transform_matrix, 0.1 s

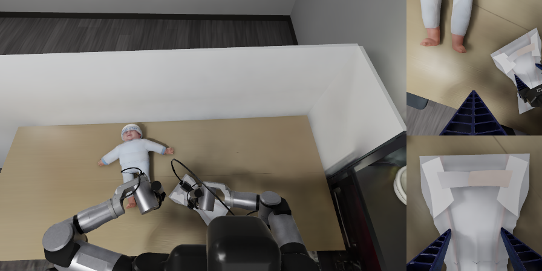R 350 112 37, 23 32 -92, 82 -57 0, 78. L 287 286 213, 16 8 -98, 43 -90 0, 0. Camera 70 58 1257, 48 0 -88, 0 -100 0
right matrix: 0.522 0.822 0.228 0.350 0.756 -0.570 0.322 0.112 0.394 0.004 -0.919 0.037; gripper: 0.078
left matrix: 0.890 0.427 0.158 0.287 0.420 -0.904 0.078 0.286 0.176 -0.003 -0.984 0.213; gripper: 0.000

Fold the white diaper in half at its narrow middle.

right matrix: 0.486 0.827 0.283 0.346 0.720 -0.562 0.407 0.110 0.496 0.006 -0.868 0.069; gripper: 0.050
left matrix: 0.891 0.425 0.158 0.287 0.418 -0.905 0.076 0.286 0.175 -0.001 -0.984 0.213
